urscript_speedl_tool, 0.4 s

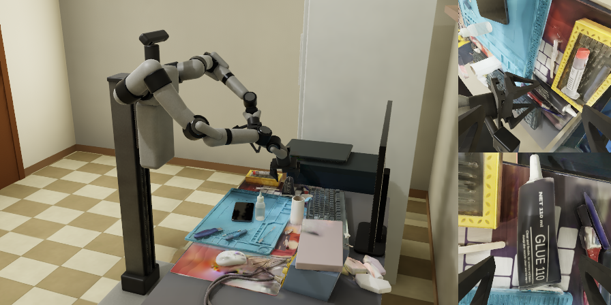R 245 781 1815, 20 94 29, 97 -15 -20, 77. L 125 678 1940, 11 70 -71, 8 71 70, 89. Camera 843, 0 34 94, 100 0 0

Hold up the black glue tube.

speedl(in_tool([-0.012, 0.002, 0.014, 0.01, 0.00, -0.02]), a=5) # right
rq_move(86) # right
speedl(in_tool([0.000, 0.000, 0.000, 0.00, 0.00, 0.00]), a=5) # left
rq_move(0) # left
